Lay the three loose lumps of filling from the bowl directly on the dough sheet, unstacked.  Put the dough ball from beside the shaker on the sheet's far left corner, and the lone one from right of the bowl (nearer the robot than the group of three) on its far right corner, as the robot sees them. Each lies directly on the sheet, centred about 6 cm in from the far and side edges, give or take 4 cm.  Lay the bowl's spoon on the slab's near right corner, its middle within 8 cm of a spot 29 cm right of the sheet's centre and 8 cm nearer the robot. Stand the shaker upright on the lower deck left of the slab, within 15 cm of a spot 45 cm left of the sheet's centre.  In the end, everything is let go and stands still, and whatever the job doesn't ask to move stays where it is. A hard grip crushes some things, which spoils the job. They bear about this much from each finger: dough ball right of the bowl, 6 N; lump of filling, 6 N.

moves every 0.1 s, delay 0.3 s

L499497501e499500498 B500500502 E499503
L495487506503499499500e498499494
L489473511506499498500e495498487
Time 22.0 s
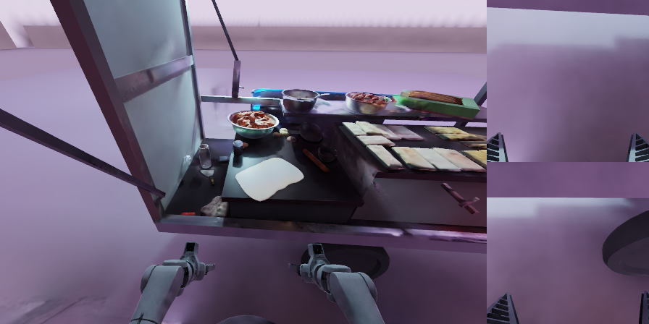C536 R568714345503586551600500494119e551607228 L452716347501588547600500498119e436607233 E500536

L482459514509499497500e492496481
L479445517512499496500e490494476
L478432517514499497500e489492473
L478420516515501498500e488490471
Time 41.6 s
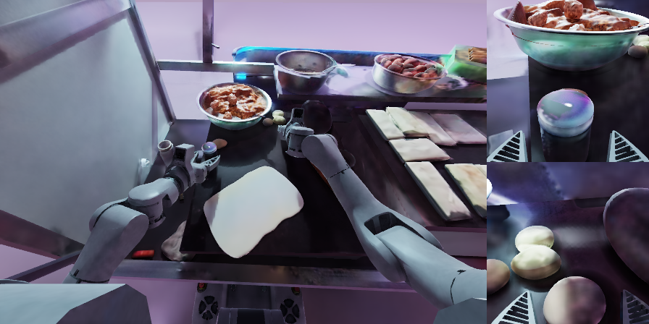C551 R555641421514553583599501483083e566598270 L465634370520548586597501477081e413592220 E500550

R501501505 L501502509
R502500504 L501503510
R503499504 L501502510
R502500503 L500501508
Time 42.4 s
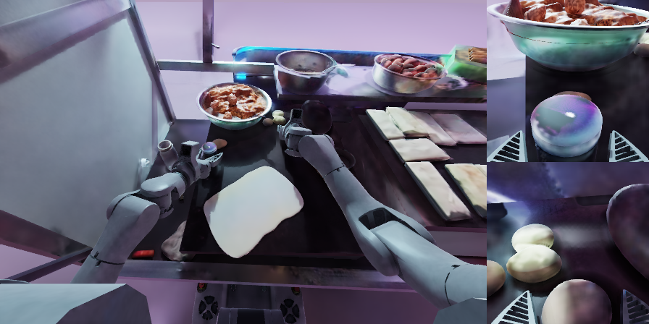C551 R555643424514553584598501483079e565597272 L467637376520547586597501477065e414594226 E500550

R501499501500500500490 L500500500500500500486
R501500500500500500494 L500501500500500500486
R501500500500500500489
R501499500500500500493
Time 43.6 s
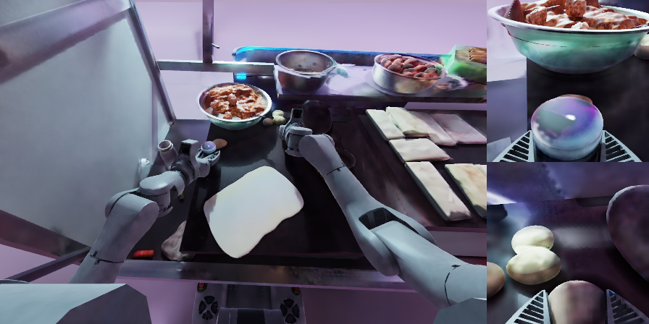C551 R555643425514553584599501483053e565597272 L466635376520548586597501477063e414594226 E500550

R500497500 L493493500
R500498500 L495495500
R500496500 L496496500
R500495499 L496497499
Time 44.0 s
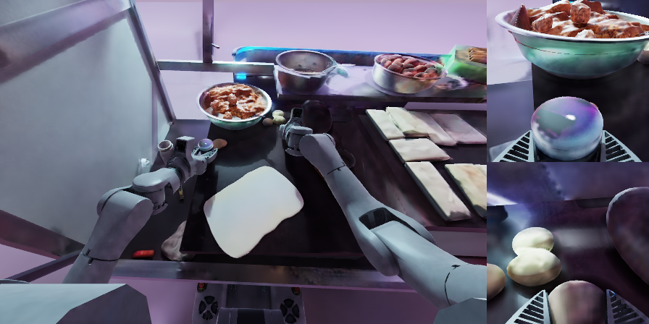C551 R556642424514553584599501483053e565597272 L463633377520547586597501477063e413594226 E500550

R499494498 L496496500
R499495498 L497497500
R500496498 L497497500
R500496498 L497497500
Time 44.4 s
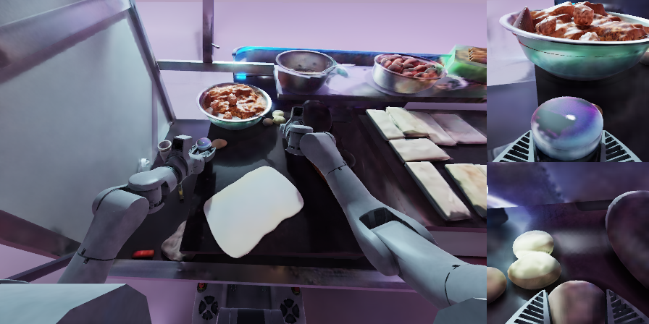C551 R556640424514552584599501483053e565597272 L462632377520547586597501477063e413593226 E500550

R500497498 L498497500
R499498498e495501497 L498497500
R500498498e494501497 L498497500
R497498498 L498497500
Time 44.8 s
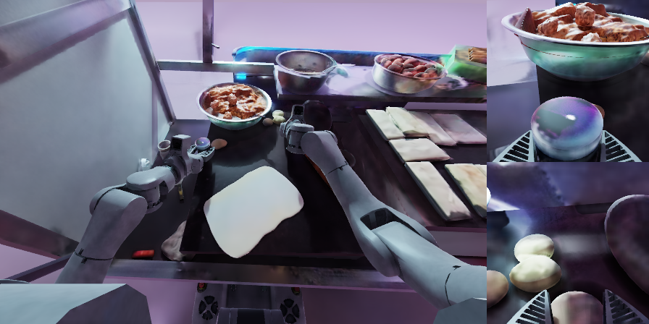C551 R556638424514552584599501483050e565597272 L461632377520547586597501477063e412593226 E500550

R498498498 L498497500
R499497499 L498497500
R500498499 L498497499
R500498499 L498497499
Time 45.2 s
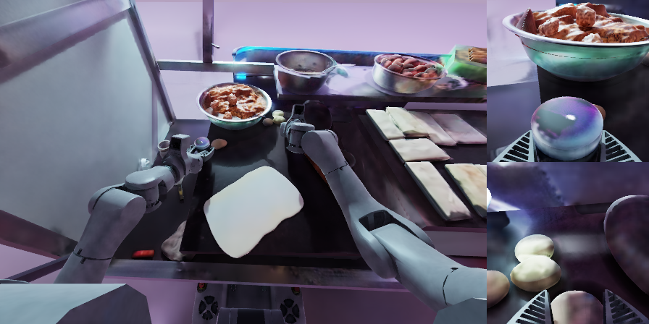C551 R555637423514553584599501483050e563597271 L460631377520547586597501477063e412593226 E500550

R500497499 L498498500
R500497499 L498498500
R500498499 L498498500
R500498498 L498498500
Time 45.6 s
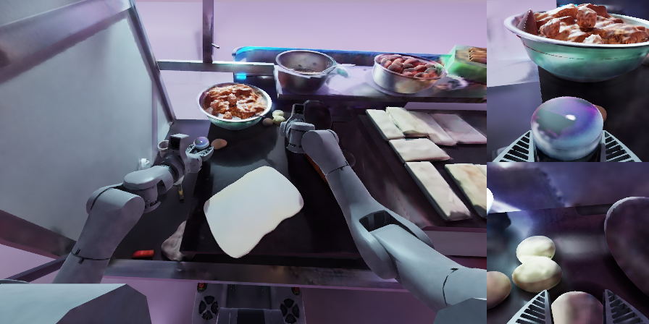C551 R555637423514553584599501483050e563598271 L460631377520547586597501477063e412593226 E500550

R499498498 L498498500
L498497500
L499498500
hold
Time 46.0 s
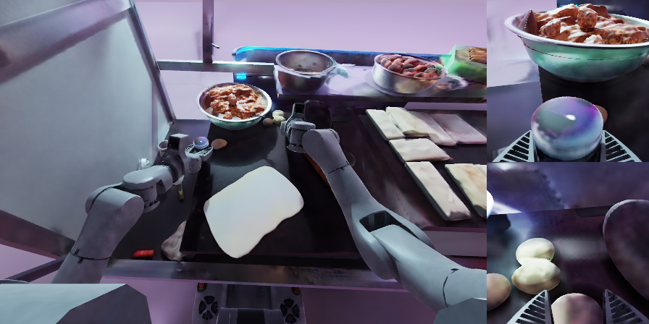C551 R556635422514552584599501483050e563598271 L459630377520547586597501477063e412592226 E500550

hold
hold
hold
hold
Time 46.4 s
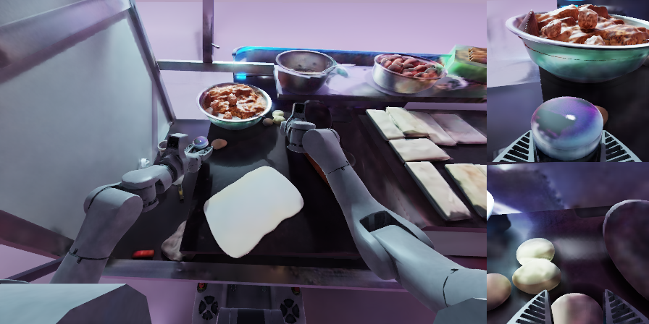C551 R555635422514552584599501483050e563598271 L459630377520547586597501477063e411592226 E500550

R500499496500500500534
R499499493500500500534
R498499491500500500520
R499499492
R499499493
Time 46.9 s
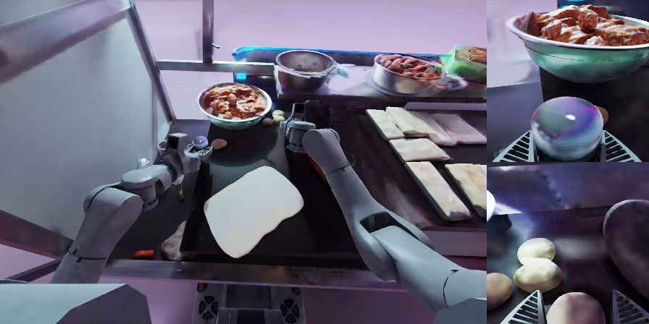C551 R555635421514552584599501483073e563598270 L459630377520547586597501477063e411592226 E500550

R500500493
R500500494e493503493
R500500495e492502493
R497500495
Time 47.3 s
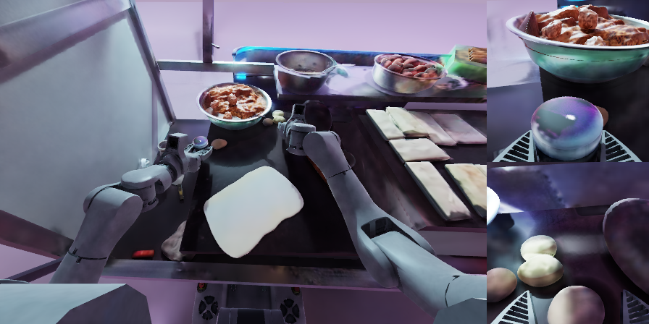C551 R554634418514552584599502483084e563599268 L459630377520547586597501477063e411592226 E500550

R499499496
R501499496
R501499497
R501499497
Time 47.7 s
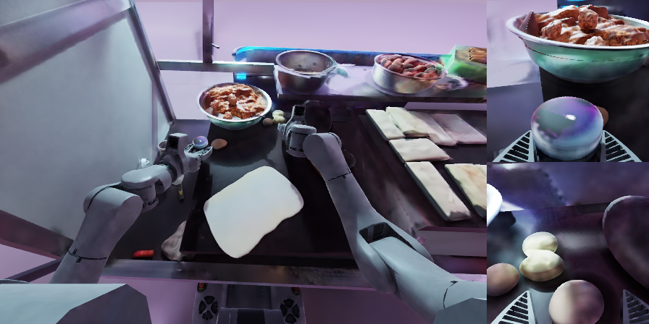C551 R553634416513553584599502483084e561600265 L459630377520547586597501477063e411592226 E500550

R501499498
R501499498e493501496
R501499498e492501495
R498500497
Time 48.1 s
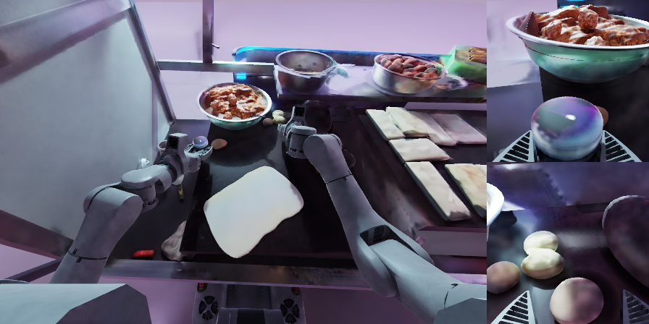C551 R553634415513553584599502483084e561600264 L459630377520547586597501477063e411592226 E500550

R500499497
R501499498
R501499498
R501499498
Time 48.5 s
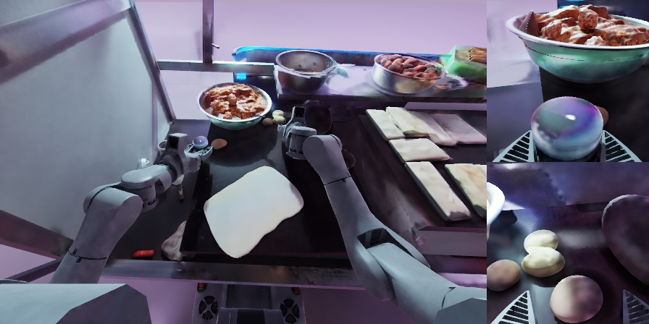C551 R553634414513553584599502483084e559600263 L459630377520547586597501477063e411592226 E500550

R501499498
R501499498
R501499499
Re495500497
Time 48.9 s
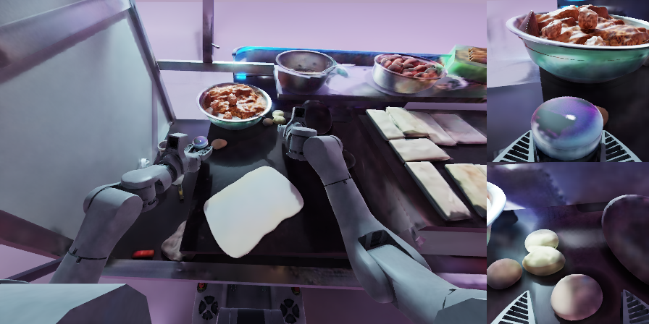C551 R553634413513553584599502483084e559601262 L459630377520547586597501477063e411592226 E500550

Re495500498
hold
hold
hold
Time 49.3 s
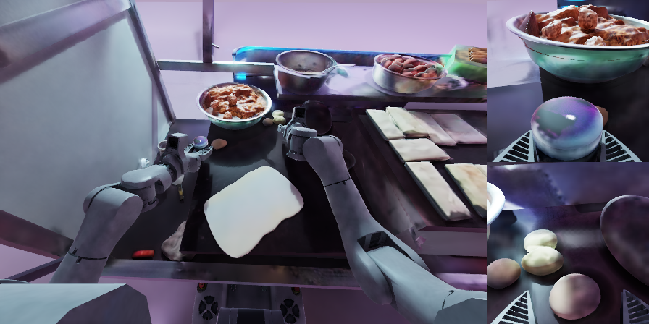C551 R553634413514553584598502483084e558601262 L459630377520547586597501477063e411592226 E500550

R502503505
R503507510
R504507513
R503506514
R502506514
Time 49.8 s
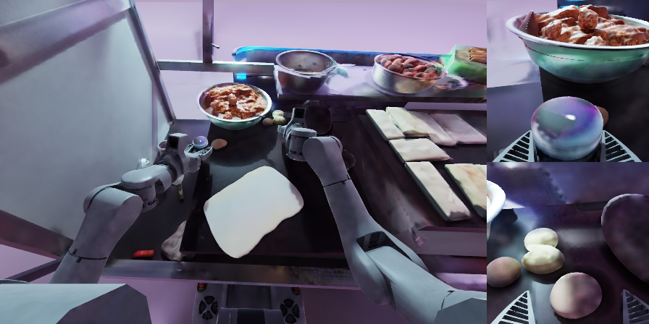C551 R553635413514553584599502483084e558600262 L459630377520547586597501477063e411592226 E500550

R502507514
R502507514
R502506513
R501503509
